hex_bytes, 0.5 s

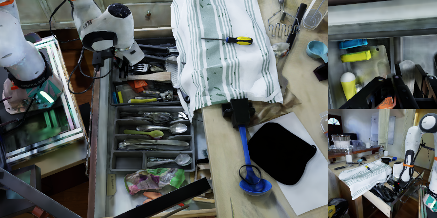R -163 943 637, -8 100 -5, 1 5 100, 27. Camera 808, 0 89 46, 100 0 0

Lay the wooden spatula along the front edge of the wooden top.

8177EA606800800800FFE
